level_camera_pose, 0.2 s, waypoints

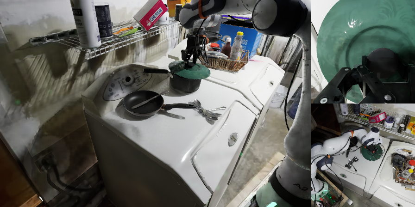R 203 412 953, 0 100 -1, -83 0 -56, 53. Camera 548, 1 58 81, 100 -2 0
R551603488500600499417500444053

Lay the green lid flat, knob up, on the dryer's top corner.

R550597488500600500417500444012
